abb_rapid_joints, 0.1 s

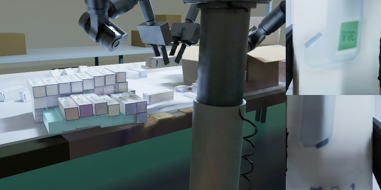R joints 145 -74 -110 -89 66 118 -46, 437 -183 202, -1 47 -88, 100 2 0, 43. L joints -135 -112 156 -80 -39 92 9, 436 -118 201, 1 -37 -93, -100 -1 0, 43. Camera -590 691 370, 80 -55 -24, -56 -83 0
T_ROB_R: MoveAbsJ [145.4,-73.7,-110.3,-89.0,66.2,118.3,-46.2], vmax, fine, tool0;
T_ROB_R: g_MoveTo 43.2;
T_ROB_L: MoveAbsJ [-134.7,-112.2,156.1,-79.6,-39.3,92.1,8.7], vmax, fine, tool0;
T_ROB_L: g_MoveTo 43.1;

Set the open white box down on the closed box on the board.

T_ROB_R: g_MoveTo 39.7;
T_ROB_L: MoveAbsJ [-134.7,-112.2,155.9,-79.6,-39.1,92.2,8.8], vmax, fine, tool0;
T_ROB_L: g_MoveTo 58.1;
